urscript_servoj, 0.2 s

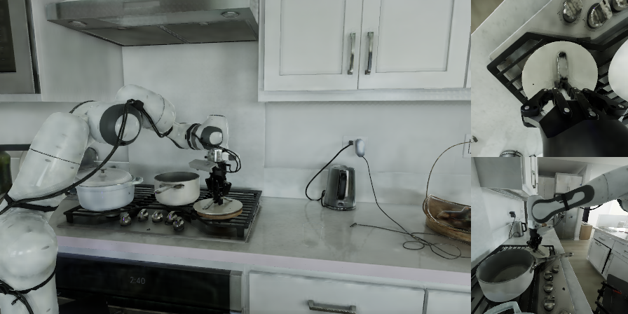R joints 11 26 10 -88 -5 113 10, 645 226 86, -1 0 -100, -19 98 0, 21. Camera 50 -810 470, 54 82 -17, 84 -55 0
servoj([0.1918, 0.4455, 0.1794, -1.5315, -0.0948, 1.9716, 0.1819])
rq_move(194)

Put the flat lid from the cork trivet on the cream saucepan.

servoj([0.1908, 0.4451, 0.1805, -1.5264, -0.0922, 1.9682, 0.1789])
rq_move(254)
